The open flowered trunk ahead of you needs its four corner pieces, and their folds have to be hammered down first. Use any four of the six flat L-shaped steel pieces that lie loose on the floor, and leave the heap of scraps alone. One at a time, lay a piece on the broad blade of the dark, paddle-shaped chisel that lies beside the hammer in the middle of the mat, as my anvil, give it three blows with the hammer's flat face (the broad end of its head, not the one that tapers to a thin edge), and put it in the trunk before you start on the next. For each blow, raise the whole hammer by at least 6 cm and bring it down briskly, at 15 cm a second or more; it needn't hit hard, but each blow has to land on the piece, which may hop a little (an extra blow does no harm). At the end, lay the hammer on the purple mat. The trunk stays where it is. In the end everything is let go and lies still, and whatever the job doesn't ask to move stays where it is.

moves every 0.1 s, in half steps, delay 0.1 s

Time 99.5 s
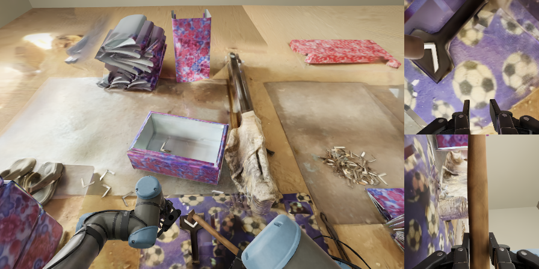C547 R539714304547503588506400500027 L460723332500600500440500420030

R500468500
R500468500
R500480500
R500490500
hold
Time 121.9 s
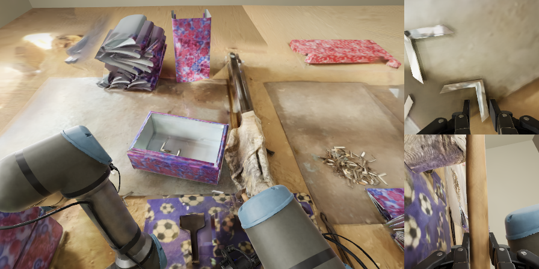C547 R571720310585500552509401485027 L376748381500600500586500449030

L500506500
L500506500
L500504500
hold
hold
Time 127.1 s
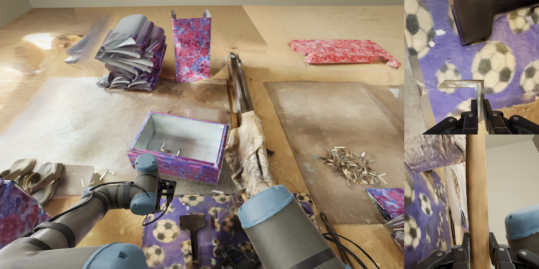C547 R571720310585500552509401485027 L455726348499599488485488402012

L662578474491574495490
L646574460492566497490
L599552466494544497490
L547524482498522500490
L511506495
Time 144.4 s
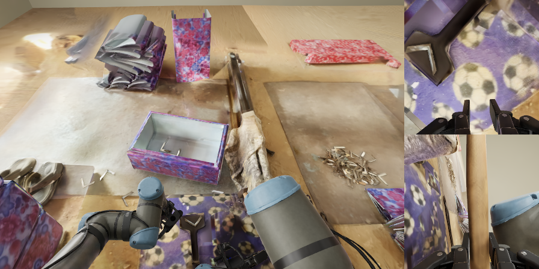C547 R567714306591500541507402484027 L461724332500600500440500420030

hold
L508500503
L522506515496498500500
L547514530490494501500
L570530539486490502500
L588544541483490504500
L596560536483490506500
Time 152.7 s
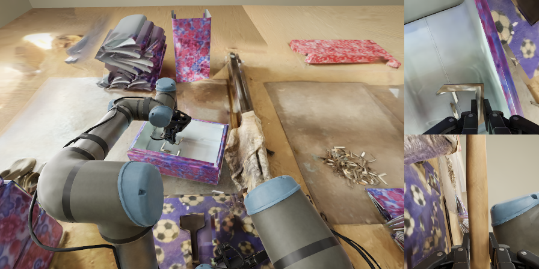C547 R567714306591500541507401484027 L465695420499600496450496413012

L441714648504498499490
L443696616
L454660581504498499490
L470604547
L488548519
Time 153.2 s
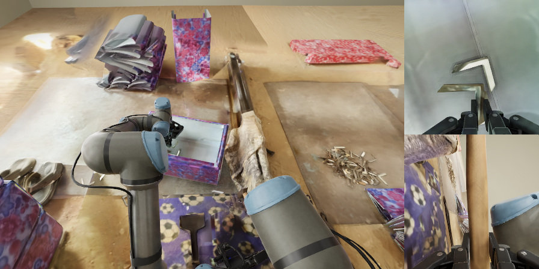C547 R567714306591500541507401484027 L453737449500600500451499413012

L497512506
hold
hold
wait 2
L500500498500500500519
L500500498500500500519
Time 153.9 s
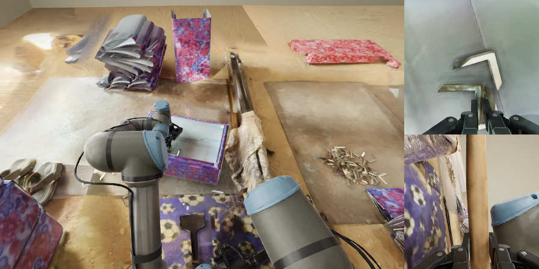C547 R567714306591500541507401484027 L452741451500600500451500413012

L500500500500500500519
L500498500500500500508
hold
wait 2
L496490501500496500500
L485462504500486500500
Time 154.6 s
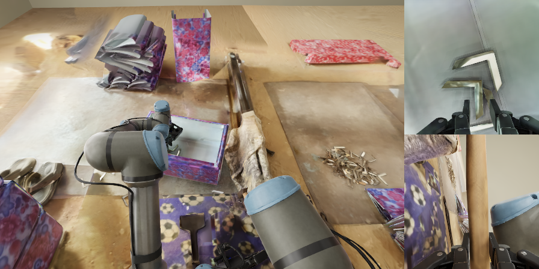C547 R567714306591500541507401484027 L452741450500600500452500412030

L470422510500472500500
L454380512502460500500
L442348509502448500500
L434320498502438500500
L429302485500432500500
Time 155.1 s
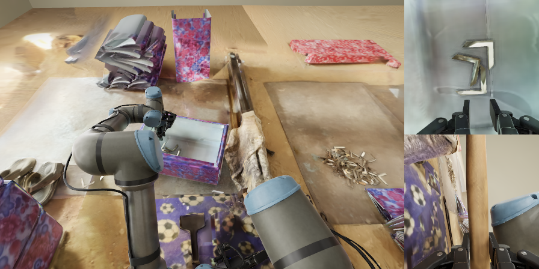C547 R567714306591500541507401484027 L443718452500600500478500402030

L427292471502430500500
L429290455502428500500
L435296442502430502500
L442310432502434502500
L452332430502442502500
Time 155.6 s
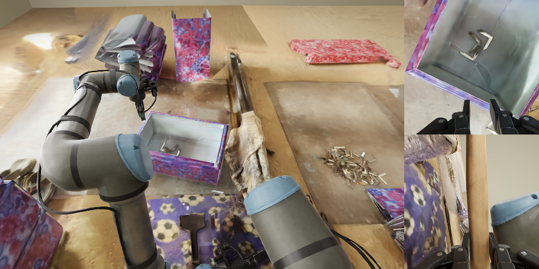C547 R567714306591500541507401484027 L426667441499600500538501408030

L464360433502450500500
L474394446502462500500
L484434466502476500500
L494470485500490500500
L499492496
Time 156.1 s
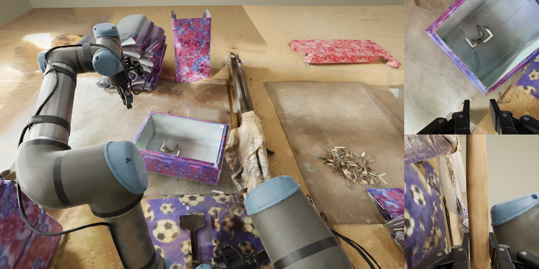C547 R567714306591500541507401484027 L421646430499600501561502421030

hold
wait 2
L498506502500498500500
L491516505500492500500
L483530508500484500500
L474544513500474500500
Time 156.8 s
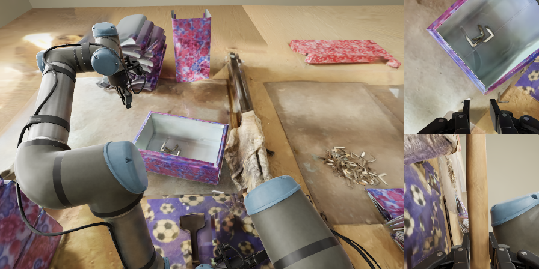C547 R567714306591500541507401484027 L420646430499600501564502423030

L466560514500466498500
L460572517500460498500
L454586514500454498500
L448594514500448500500
L442604509500442498500
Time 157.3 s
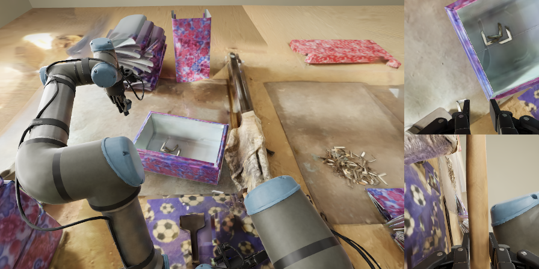C547 R567714306591500541507401484027 L411662434499600501584501446030

L441612505500438498500
L440618499500434498500
L440622493500432500500
L439624486500430498500
L440626480500428498500
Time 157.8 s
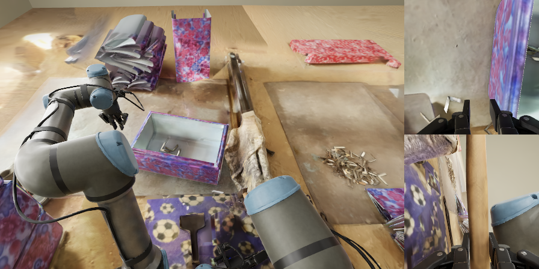C547 R567714306591500541507401484027 L397688434500600501600500494030

L443624473500428498500
L448620465500430500500
L453616460500430500500
L455612456498432498500
L461604455498434498500
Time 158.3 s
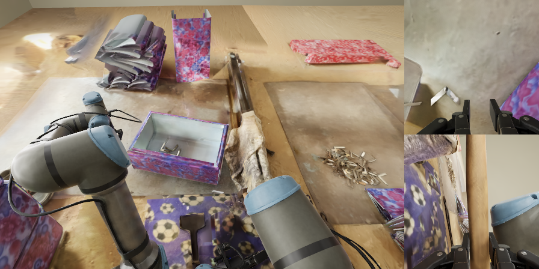C547 R567714306591500541507401484027 L385715427499600502587500549030

L465596453498440498500
L474586452500444500500
L477578455500448500500
L483566458500454500500
L484556464498462500500
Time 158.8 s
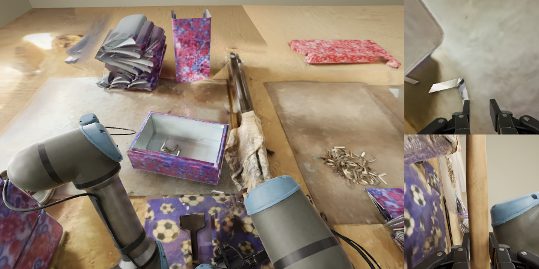C547 R567714306591500541507401484027 L378736416500600501556499583030

L490544469498470500500
L493534477498476500500
L496520485500486500500
L497510494500494500500
hold
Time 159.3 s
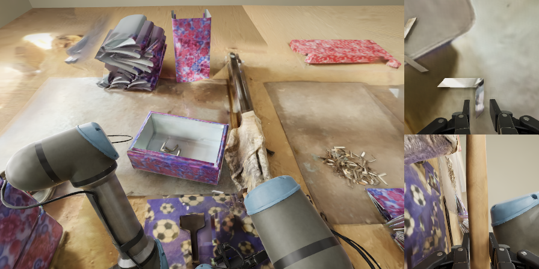C547 R567714306591500541507401484027 L376744410500600500538500593030

hold
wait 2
L500504500500496500500
L498506502500494500500
L498508504500492500500
L498506504500494500500
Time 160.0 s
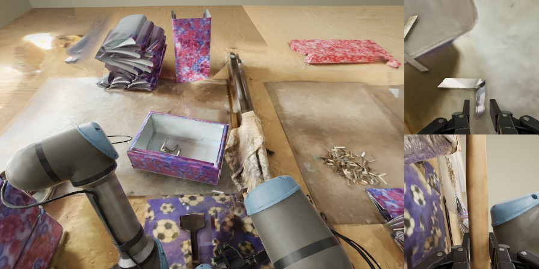C547 R567714306591500541507401484027 L376745410500600500535500594030

L498504504500494500500
L498504504
L498504504
L500504502
L500504502
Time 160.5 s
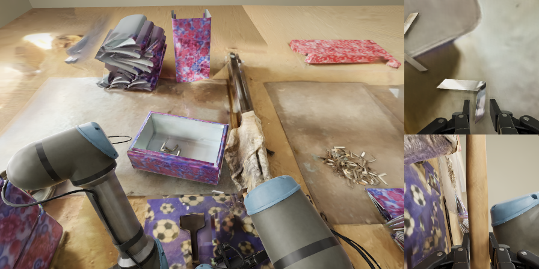C547 R567714306591500541507401484027 L375746411500600500532500595030

L500504502
L500506500
L500506500
L500506500
L502506500
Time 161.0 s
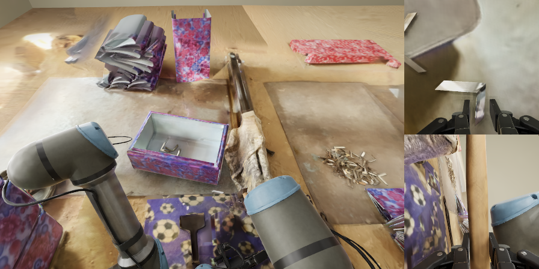C547 R567714306591500541507401484027 L375747411500600500532500595030

L502506500
L502504500
hold
hold
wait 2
L500500500500498500470
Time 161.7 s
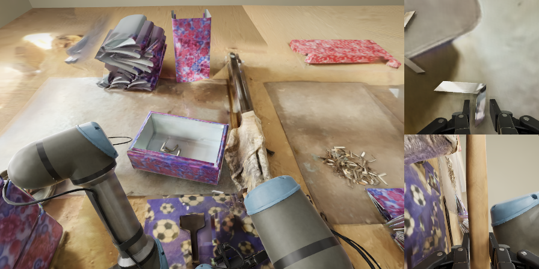C547 R567714306591500541507401484027 L375748411500600500532500595030

L500500500500498500470
L500500500500500500472
L500500500500500500488
L500488500500500500490
L500478500500500500490
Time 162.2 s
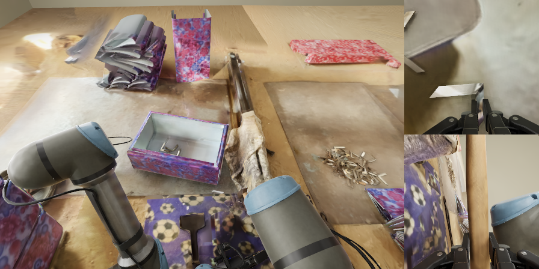C547 R567714306591500541507401484027 L375748411500600500532500595011

L500468500500500500490
L498464502502500500493
L498462502502500500494
L498464502500500500494
L498476502
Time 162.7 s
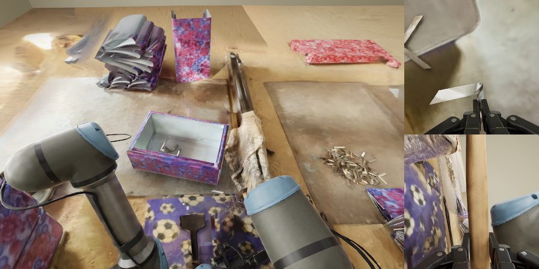C547 R567714306591500541507401484027 L376742411500600500532500595006

L496488503
L498496502
L498496502
L498496502
L498496502
L498496502
L498496502
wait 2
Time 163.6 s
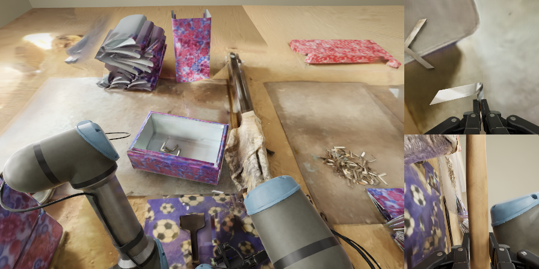C547 R567714306591500541507401484027 L375740411500600500532500595006

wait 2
L504488499500504500494
L519456496500514500494
L541408491500528500494
L565366482498542498494
L583334468496554498494
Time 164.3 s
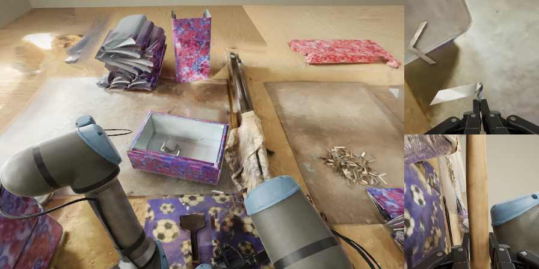C547 R567714306591500541507401484027 L381725409500600499546500589006

L597316452497560496494
L605312432496564498494
L607320419497562496494
L602338410496560498494
L589362412499552496494
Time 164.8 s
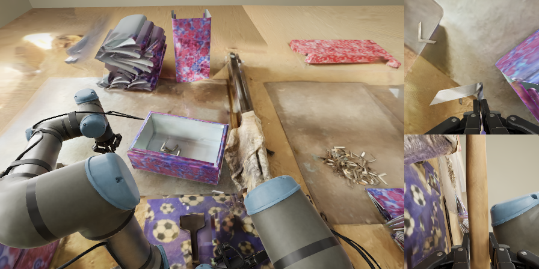C547 R567714306591500541507401484027 L402688396502600496579501561006

L572396424498540498494
L545436449498524498494
L521474476498510500494
L505496495
hold
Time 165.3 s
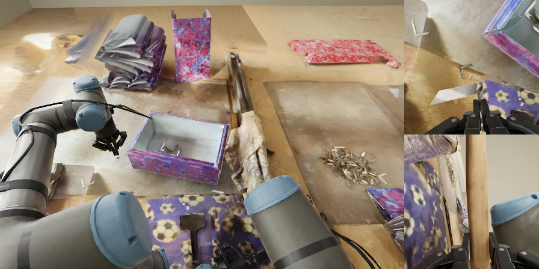C547 R567714306591500541507401484027 L414669383502600494591500541006

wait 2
L504504502500504498494
L508510503500508498494
L518518504500516498494
L528530503500526498494
L538540505500536498494
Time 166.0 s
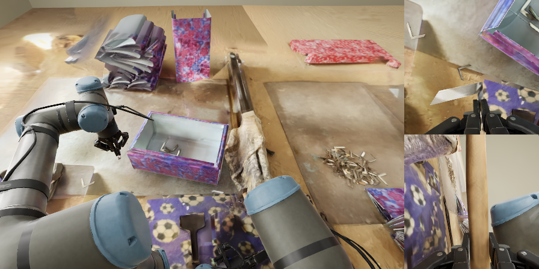C547 R567714306591500541507401484027 L416671383503600494594500534006

L548550504499542496495
L556558503499548496495
L562564502499556496495
L569568496499562496495
L576572491499566496495
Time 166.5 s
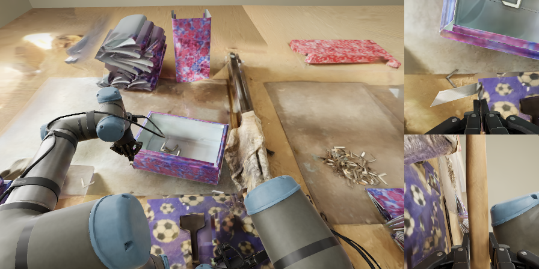C547 R567714306591500541507401484027 L428683384503600493600497497005

L580578486499570494495
L583582480499574494495
L586582474497576494495
L587582466497578494495
L588582459497580492495
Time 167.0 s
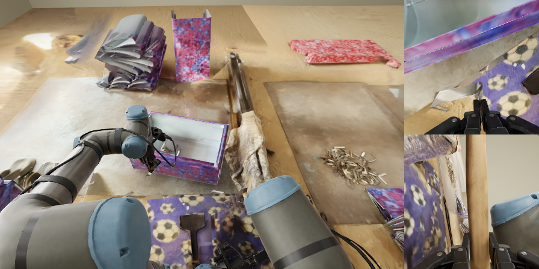C547 R567714306591500541507401484027 L449703380502599490578492438005

L585582452497580492495
L583580446497580492495
L578578441497580494495
L574574437497578494495
L569570434497576494495
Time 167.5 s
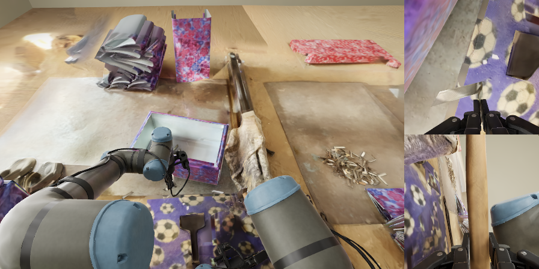C547 R567714306591500541507401484027 L466719369501599487530487405005

L561564431495572493495
L555560430495570493495
L549556431495564493495
L542550435497560494495
L534544438497554496495
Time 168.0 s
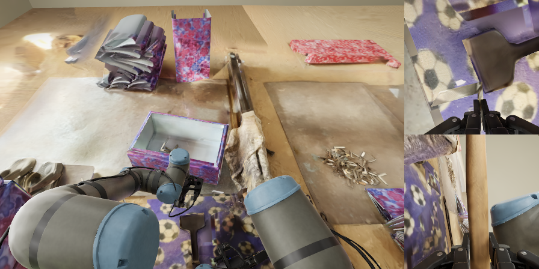C547 R567714306591500541507401484027 L481734353498599484470484406005

L529536445497548496495
L522532452496540498495
L517524460498532498495
L512518469498524498495
L506512481498514498495
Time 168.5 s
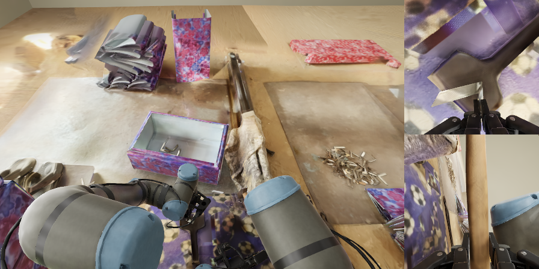C547 R567714306591500541507401484027 L485740343495599484444484419005

L503506492
L500504496
L499502496
hold
hold
hold
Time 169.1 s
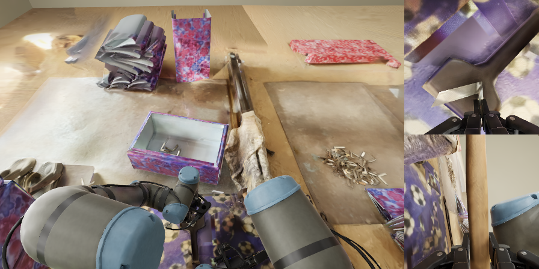C547 R567714306591500541507401484027 L486741342495598483440484422005

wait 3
L502500500
L502502500
L502504500
L500506500
L500506498
L500506498
L500506498
